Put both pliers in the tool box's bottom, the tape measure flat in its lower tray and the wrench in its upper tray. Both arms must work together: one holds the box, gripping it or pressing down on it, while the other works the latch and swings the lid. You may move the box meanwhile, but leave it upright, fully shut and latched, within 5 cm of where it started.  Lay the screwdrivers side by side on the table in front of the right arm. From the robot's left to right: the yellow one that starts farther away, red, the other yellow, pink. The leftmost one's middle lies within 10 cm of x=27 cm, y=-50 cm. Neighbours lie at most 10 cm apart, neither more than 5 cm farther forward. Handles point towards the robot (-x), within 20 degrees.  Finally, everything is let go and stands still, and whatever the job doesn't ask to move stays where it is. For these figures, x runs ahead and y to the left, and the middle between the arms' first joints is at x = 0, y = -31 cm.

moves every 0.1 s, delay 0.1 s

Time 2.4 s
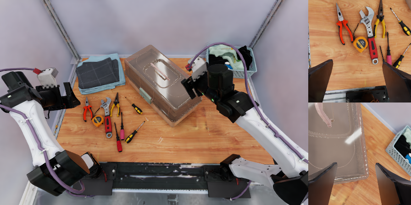C560 R536644357462542582578466553065 L409655334516575564598480498088

R438475539509493501494
R437479538509492500491
R438481538508492499495
R442481536508493500493
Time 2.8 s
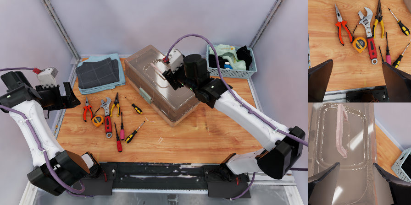C560 R517645368456542579571464560056 L409655334517574565598480497088

R444479534508493501500
R456478526507495502495
R466478519507496503500
R480478510506497503500
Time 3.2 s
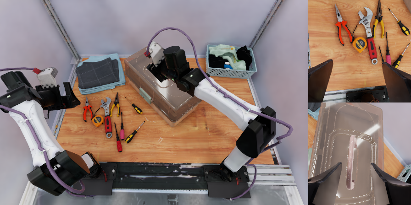C560 R503645377452542577567461563051 L409655334517574565598480497088

R488479504506498503500
R492480502505498503500
R492482501505499503500
R492482501505498504500
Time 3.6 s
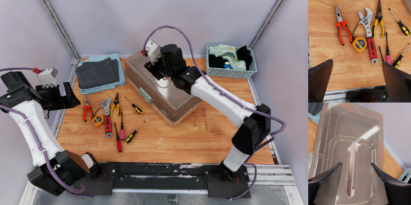C560 R501644378452541577567460563051 L409655334517574565598480497088

R493482501505499504500
R493483502504499503500
R495485502504499503500
R497490501502499502500
hold
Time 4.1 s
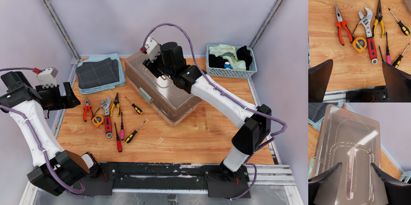C560 R500639378450535579568460561051 L409655334517574565598480497088

R501504500
R501504500
R501504500
R501504500
R502504500
R502504500
R502504500
R502504500
R502504500
R500504503502502501495
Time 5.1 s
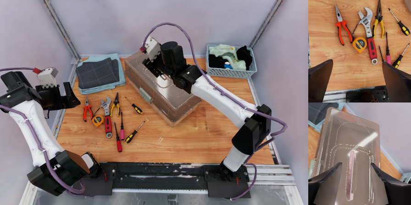C560 R499639378449536578567460562051 L409655334517574565598480497088

R499504505504502503495
R499517504503502502488
R501530503501502501491
R502531504500502500489
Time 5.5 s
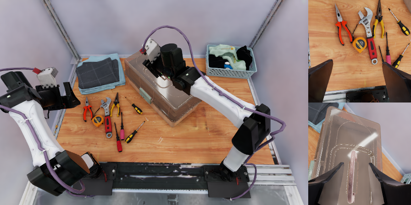C560 R499644378449536578567460562038 L409655334517574565598480497088

R502525507501502501495
R502516510502502501493
R502514511
R503511509
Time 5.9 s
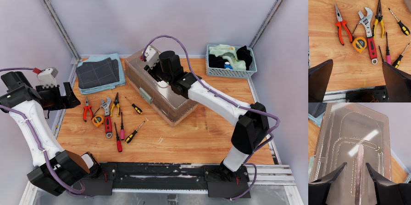C560 R499651379450537578567460562031 L409655334517574565598480498088

R503508506
R502504503
R501502502
R501503502501501500470
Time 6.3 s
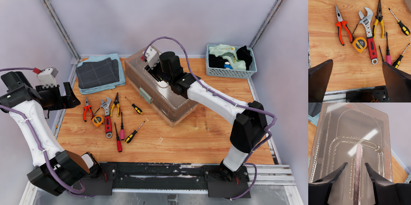C560 R499652380450537579568460562031 L409655334517574565598480498088

R501503501501501500470
R501503501500501500480
R499505499499499500492
R500505499499500500492
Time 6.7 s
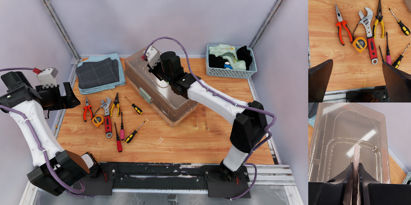C560 R500652382452535580569459560008 L409655334517575565598480498088

R499505499499499500493
R496503496498494499493
R495502495497488498493
R495498495497484499493
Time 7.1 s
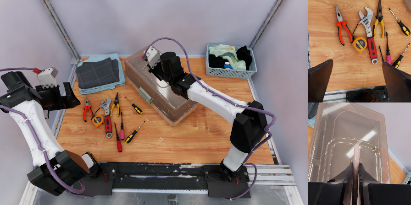C560 R500652382451535580569459560008 L409655334517575565598480498088

R494495494498480499493
R495494494498477498492
R494495492499475497492
R494495490499472497492
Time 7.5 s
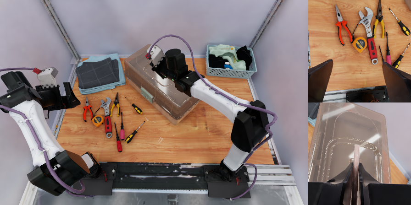C560 R502652384443535574563461567009 L409655334517575565598480498088

R494496489499470497492
R494496488499469498492
R494497487499468498492
R494497487499468498492
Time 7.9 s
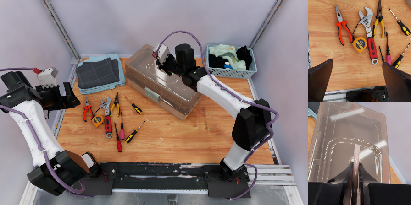C560 R506652386432535564551461577009 L409655334517575565598480498088

R494498488499468498492
R494499488498468498492
R495499487498468499492
R496499486498468499492
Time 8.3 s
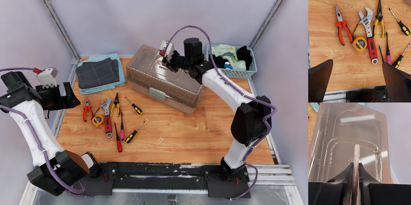C560 R509652389421536550536461585009 L409655334517575565598480498088

R496499485498469500492
R496499485498471500492
R496498485499473501492
R496500485498475501492
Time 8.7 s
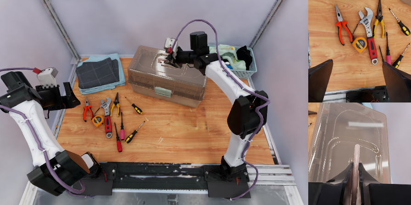C560 R512652392414537536521461590009 L409655334517575565598480498088

R497502486498476501492
R497503489498480502492
R497505491498483502492
R496505488497487502492
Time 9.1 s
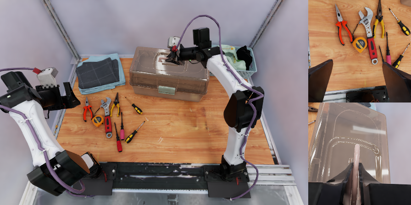C560 R513652394410536526510459591009 L409655334517575565598480498088

R494504486496489501492
R494504485496491501492
R494504485496491501492
R494504485495492501492
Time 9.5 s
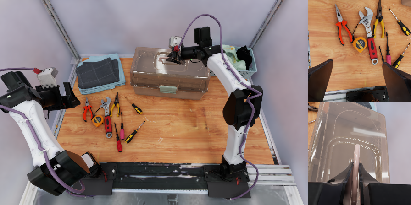C560 R513652395410535524508458590009 L409655334517575565598480498088

R493504485495492501492
R494504485495493501492
R494504485495494501492
R494504486495495501492
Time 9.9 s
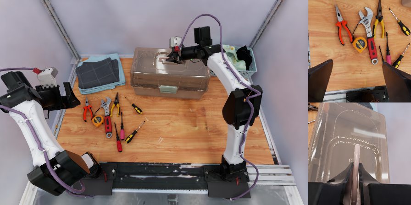C560 R513652394409535522505457590009 L409655334517575565598480498088

R494504487494496501492
R495504488494497501492
R495504489494497501492
R495503491495498501492
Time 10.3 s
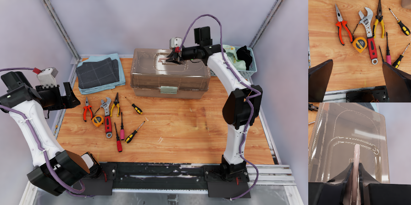C560 R513652393408535520503457590009 L409655334517575565598480498088

R496503492495499501492
R496503494496499500492
R497503496496500500492
R498503496497500500492
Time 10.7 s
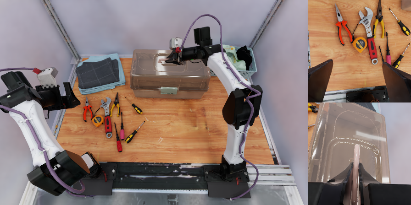C560 R513652392408534518502458591008 L409655334517575565598480498088

R498503497497500500492
R498503497497501500492
R498503498497501499492
R498503498497501499492
R499503498
R499503498
R499503498
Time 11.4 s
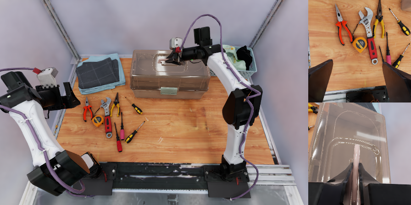C560 R512652392408534517501459591008 L409655334517575565598480498088

R500503499
R500503499
R501503500
R501503501
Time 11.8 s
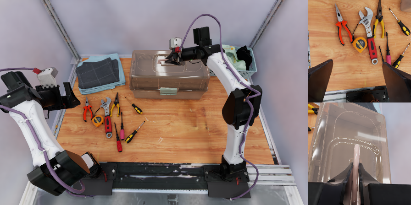C560 R512652391407534516501460592008 L409655334517575565598480498088

R502503501
R502503501
R502503501
R502502501499501499524
R502503501499501499524
R502502502500501499522
R508490517510503501500
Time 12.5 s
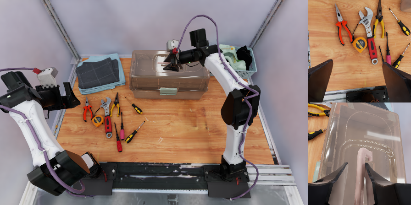C560 R508656385408538509497472596031 L409655334517575565598480498088

R513485523513504502500
R511485522513504502500
R510485520513503502500
R509484510510501501500
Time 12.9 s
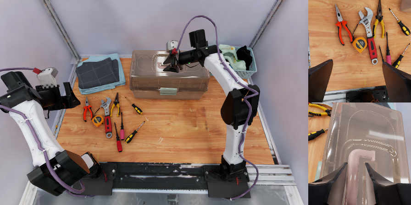C560 R511657386408538510499472596032 L409655334517575565598480498088

R509481501507500500500
R514469497507501500500
R518456493507502501500
R522440502509511501500
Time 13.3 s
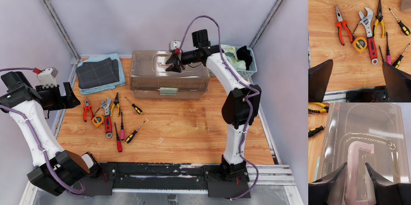C560 R515658387409540511501474597032 L409655334517575565598480498088

R524424512511520501500
R522436486503533499500
R520453460494543498500
R514470435489547498500
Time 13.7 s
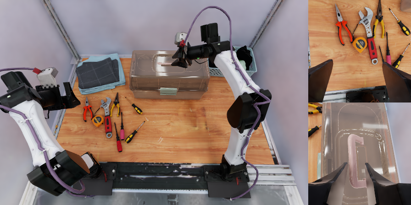C560 R523647382415544530521477595032 L409655334517575565598480498088

R504472430490547499500
R489478446495540500500
R483493461496535499500
R471518482495527496505
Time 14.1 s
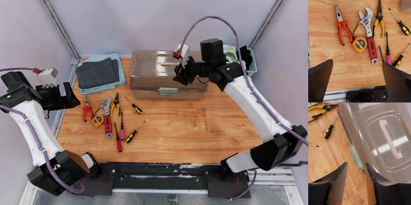C560 R519642356430552549549485586032 L409655334517575565598480498088

R462538495493521492505
R455553506492516489507
R451563512492513488500
R449565513492511487506
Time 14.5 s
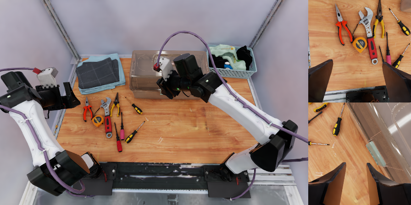C560 R506661350444569546555490583039 L409655334517575565598480498088

R447557513494510488500
R444547514496508489506
R444545512496507489500
R444543512497506490506
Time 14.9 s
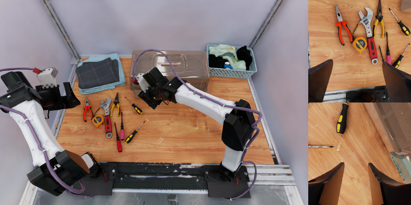C560 R491684350459583537556491582045 L409655334517575565598480498088

R445543512498505491500
R455529512501504495500
R465515512503503498500
R480498509505503500500
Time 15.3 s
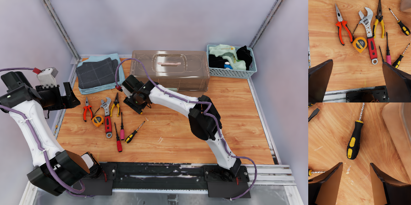C560 R477701352468590531556491582048 L409655334517575565598480498088

R486487510507503502500
R490484508507503502500
R491486507507503502500
R491486506506502502500
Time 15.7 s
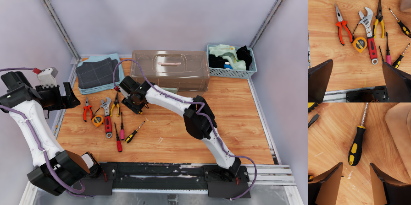C560 R476701353469590532557491582048 L409655334517575565598480498088

R490486507507502503500
R490488506506502503500
R493492504504501502500
R495494504503501502500
